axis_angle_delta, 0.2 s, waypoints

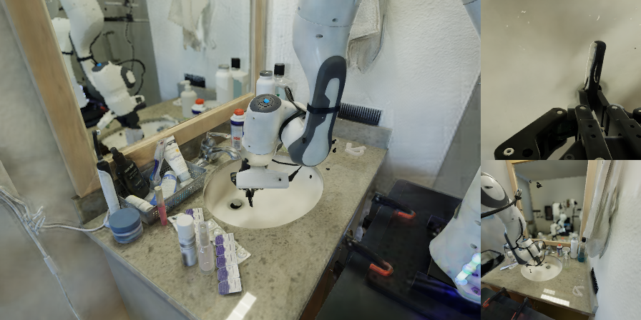R 540 27 -34, 24 -14 -96, 72 69 7, 13. Camera 119 578 507, 55 -66 -52, -77 -64 -1

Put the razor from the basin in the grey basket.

position: -1.1 4.6 7.1; rotation: 0.10 -0.08 -0.99 13.2; gripper: 0.0
